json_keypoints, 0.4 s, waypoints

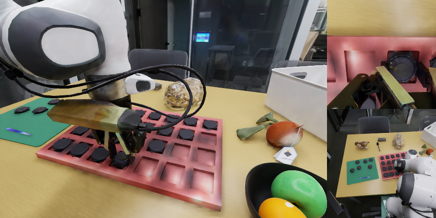R 376 -108 34, -3 -2 -100, -16 99 -1, 46. Camera 156 -345 330, 78 41 -47, 46 -89 -2
{"arm": {"points": [379.6, -105.6, 154.3, 381.4, -140.4, 34.8, 371.0, -75.2, 34.0]}}

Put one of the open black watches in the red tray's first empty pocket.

{"arm": {"points": [377.3, -104.3, 159.5, 378.5, -116.6, 39.4, 374.3, -90.9, 39.5]}}
